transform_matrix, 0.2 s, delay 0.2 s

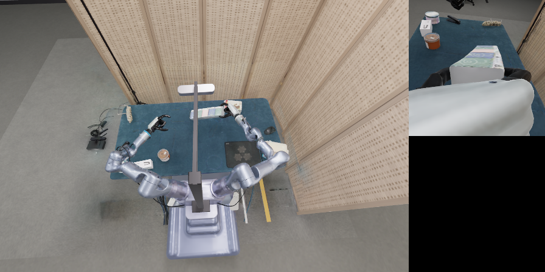R 528 -170 301, 11 91 -40, 99 -6 13, 66, tips 1 87 128, -9 141 145, -18 87 88, -34 86 78, -51 86 70. L 451 200 300, -13 -98 17, 99 -14 -3, 93, tips -8 76 134, 1 155 141, 15 85 91, 30 85 78, 46 87 67. Camera -184 -21 1300, 46 -2 -89, -5 -100 0
right matrix: -0.095 0.989 0.112 0.528 0.408 -0.064 0.911 -0.170 0.908 0.132 -0.397 0.301; gripper: 0.066; thumb: 0.001 0.087 0.128; index: -0.009 0.141 0.145; middle: -0.018 0.087 0.088; ring: -0.034 0.086 0.078; little: -0.051 0.086 0.070
left matrix: -0.057 0.990 -0.131 0.451 -0.161 -0.139 -0.977 0.200 -0.985 -0.035 0.168 0.300; gripper: 0.093; thumb: -0.008 0.076 0.134; index: 0.001 0.155 0.141; middle: 0.015 0.085 0.091; ring: 0.030 0.085 0.078; little: 0.046 0.087 0.067

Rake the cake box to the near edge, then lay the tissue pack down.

right matrix: -0.102 0.967 0.232 0.565 0.585 -0.130 0.801 -0.205 0.805 0.217 -0.553 0.320; gripper: 0.021
left matrix: -0.058 0.990 -0.128 0.451 -0.160 -0.136 -0.978 0.200 -0.986 -0.036 0.166 0.300; gripper: 0.099; thumb: -0.008 0.077 0.134
